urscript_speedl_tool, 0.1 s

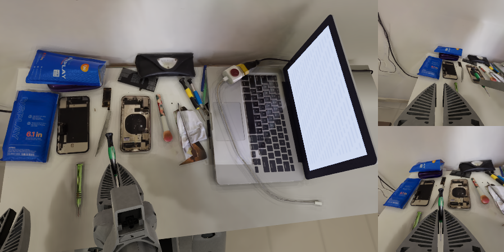R -85 545 86, -29 63 72, 96 17 24, 8. L -243 513 -5, -1 46 89, 98 -17 10, 17. Camera 609, 13 93 33, 99 -13 0

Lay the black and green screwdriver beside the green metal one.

speedl(in_tool([-0.102, -0.080, -0.047, 0.21, -0.14, 0.07]), a=5) # right
rq_move(255) # right
speedl(in_tool([0.000, 0.000, 0.000, 0.00, 0.00, 0.00]), a=5) # left
rq_move(217) # left
